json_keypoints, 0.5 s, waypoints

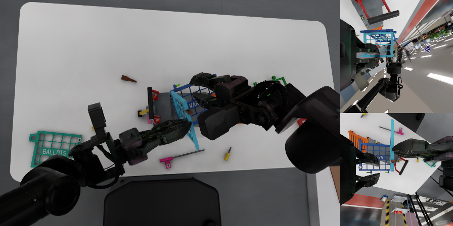R 464 13 231, 35 37 -86, 81 34 47, 28. L 364 46 257, 35 -93 5, -46 -12 88, 8. Camera 300 194 843, 15 -18 -97, -3 -98 18
{"right": {"points": [421.8, -30.8, 334.1, 444.4, 5.1, 219.3, 483.2, 21.3, 242.0]}, "left": {"points": [321.9, 157.7, 250.4, 357.9, 44.0, 269.3, 370.7, 47.4, 244.6]}}

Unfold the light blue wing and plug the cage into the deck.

{"right": {"points": [430.5, -22.8, 315.5, 452.8, 13.2, 200.7, 491.8, 29.5, 223.4]}, "left": {"points": [321.9, 157.7, 250.3, 359.7, 44.5, 265.8, 368.9, 46.9, 248.1]}}
